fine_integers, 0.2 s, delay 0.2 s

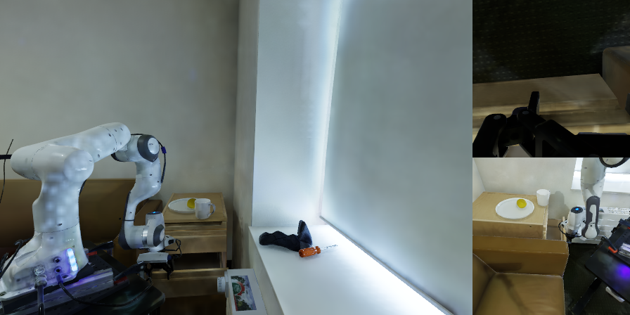R 410 105 110, 3 -2 -100, -60 80 -4, 83. Camera -209 -852 852, 78 61 -12, 61 -79 0
40956,10550,10994,-9972,29614,-497,8292

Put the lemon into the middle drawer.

39078,10581,15659,-9617,29876,-664,8315
